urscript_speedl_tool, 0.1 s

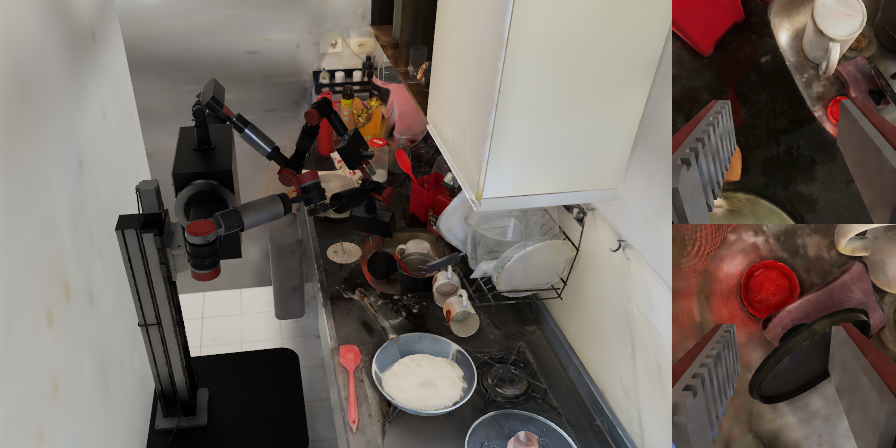R 141 1189 1634, 17 93 32, 92 -3 -40, 34. L 120 1022 1795, 54 83 -15, -28 1 -96, 40. Camera 1226, 0 56 83, 100 0 0

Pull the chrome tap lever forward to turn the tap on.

speedl(in_tool([0.052, 0.083, -0.160, -0.23, 0.00, -0.18]), a=5) # right
rq_move(133) # right
speedl(in_tool([0.000, 0.000, 0.000, 0.00, 0.00, 0.00]), a=5) # left
rq_move(112) # left
